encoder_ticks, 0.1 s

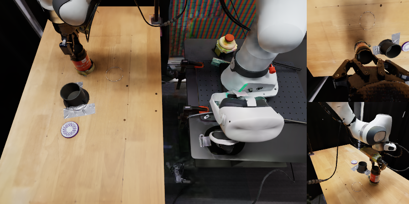R joints -19 30 16 -105 -11 139 2, 665 -48 124, 6 0 -100, 0 100 0, 62. Camera 319 475 729, 3 -45 -89, -100 -7 0
1835,2393,2228,856,1918,3628,2072,62

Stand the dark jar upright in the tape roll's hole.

1835,2398,2227,855,1917,3633,2073,22
